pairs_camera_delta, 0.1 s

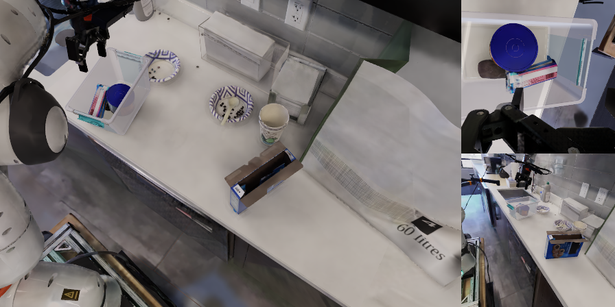R -384 -252 925, -11 70 71, -29 66 -69, 88. Camera 949, 1 -45 -89

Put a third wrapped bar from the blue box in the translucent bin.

position x=+1 y=-2 z=-1 rotation rx=+0.3 ry=+0.0 rz=-0.2 grip=+1
